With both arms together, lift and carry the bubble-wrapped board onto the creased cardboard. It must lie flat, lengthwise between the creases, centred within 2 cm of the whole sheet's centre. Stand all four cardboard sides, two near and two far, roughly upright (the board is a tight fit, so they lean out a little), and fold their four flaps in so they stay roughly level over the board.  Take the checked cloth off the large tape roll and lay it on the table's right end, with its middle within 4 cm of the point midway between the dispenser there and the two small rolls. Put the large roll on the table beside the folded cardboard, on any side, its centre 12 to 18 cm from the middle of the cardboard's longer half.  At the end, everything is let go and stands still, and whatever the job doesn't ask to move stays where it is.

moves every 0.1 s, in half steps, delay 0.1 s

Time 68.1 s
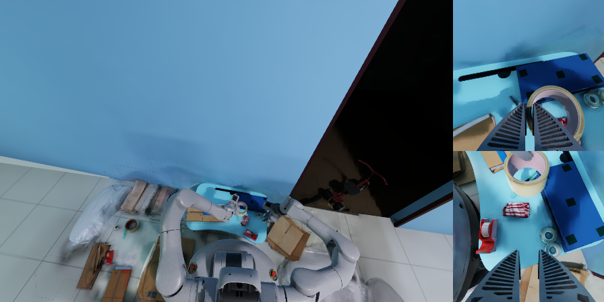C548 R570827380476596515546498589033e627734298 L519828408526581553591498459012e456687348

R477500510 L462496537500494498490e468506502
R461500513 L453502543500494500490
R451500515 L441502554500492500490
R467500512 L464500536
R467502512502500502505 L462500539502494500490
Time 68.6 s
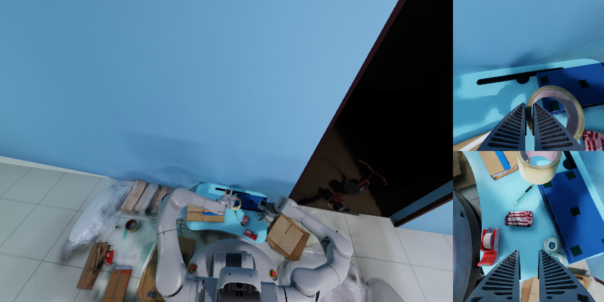C548 R562828381476596514546498589033e623737303 L509828418523581554593497464012e450688348

R459502515502500500505 L455504543500494500490
R451508511 L441506552500492500490e472516500
R464506508 L462506535e476516500
R465506510 L462516533500494500490
R459508513e476504526 L457522539500494500490
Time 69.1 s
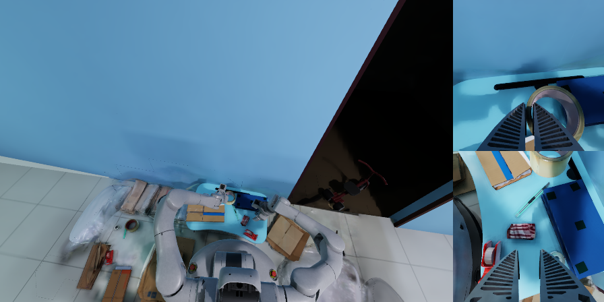C548 R553829384476596515546497589037e617740308 L498828428520581556595498469012e446690348

R449510513e470504530 L447524550500494500490
R471502516 L464518528
R465506516500502500500 L471532522500496500490
R453516515 L472552524
R449516513 L473554522
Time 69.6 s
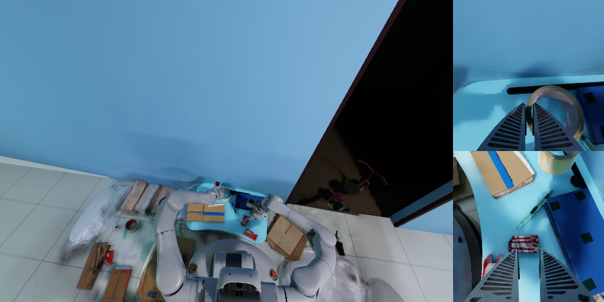C548 R543831387476596515547498588037e610742313 L489834437518580557596497473012e446695348

R449528509 L487546509e500544502
R447538514e459512521 L498538502e500538500
R462530509e475504516 L494530496
R473520514502500502505 L496520496
R481524515504500502505 L504512500
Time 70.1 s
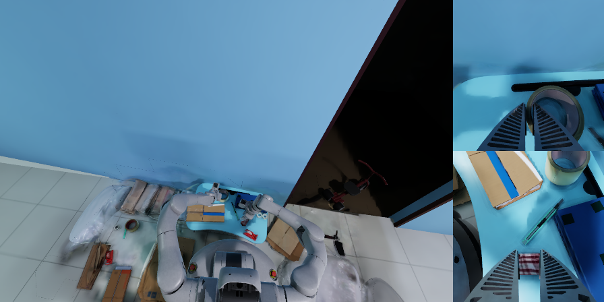C548 R532838388476596514547499588037e602745318 L486842439517581557597498474012e447704349

R486522503 L504508500500500500514
R496512500 L504504500
R500504502e503486508 L504496500500502500520
Re505482510 L502494500500502500510
R505492514 L502472496500500500509
